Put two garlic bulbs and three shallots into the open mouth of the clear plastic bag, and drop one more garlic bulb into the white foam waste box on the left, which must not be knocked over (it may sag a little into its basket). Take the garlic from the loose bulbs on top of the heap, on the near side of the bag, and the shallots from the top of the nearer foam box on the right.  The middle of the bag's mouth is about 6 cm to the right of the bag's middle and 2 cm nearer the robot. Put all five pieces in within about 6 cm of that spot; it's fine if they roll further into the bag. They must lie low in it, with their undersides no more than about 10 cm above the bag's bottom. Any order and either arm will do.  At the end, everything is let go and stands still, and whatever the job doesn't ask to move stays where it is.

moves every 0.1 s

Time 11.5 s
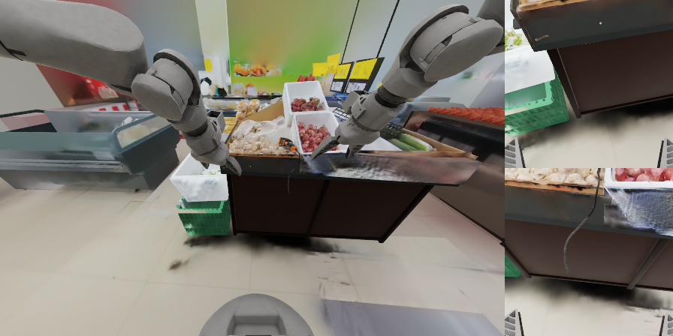C533 R571565365498586551600500503119e626494260 L472575361507583555597506478119e401474270 E500533

L494476498501491494500e499489478
L495481499501493495500e499493482
L496486499501495496500e499495487
L499491500501497498500e500497492
L501495500e500499497
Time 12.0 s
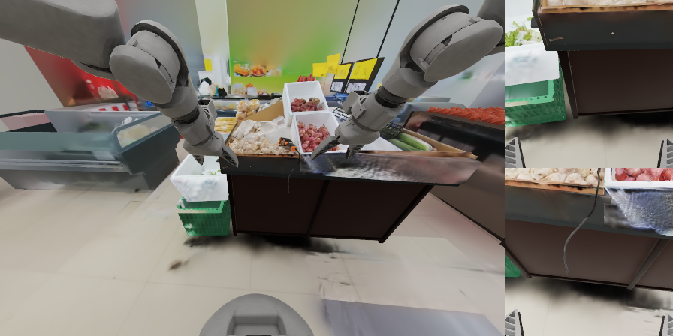C533 R571565365498586551600500503119e626494260 L470569360507582556599500488119e401471263 E500533

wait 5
B505500499
B510499498
B515499498
B519499498
B521499498
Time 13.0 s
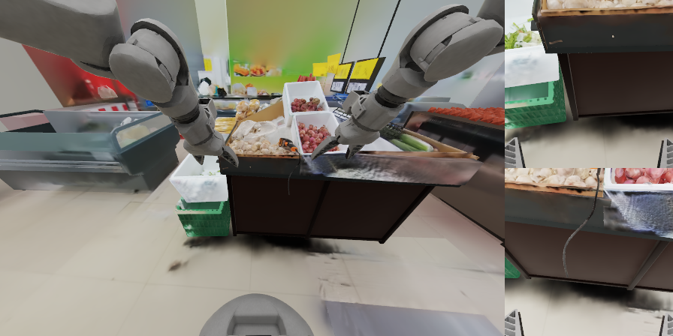C533 R571565365498586551600500503119e626494261 L470568360506582556599500488119e401470264 E500533

B521498497
B522498497
B522498497
B522497498
B522497498
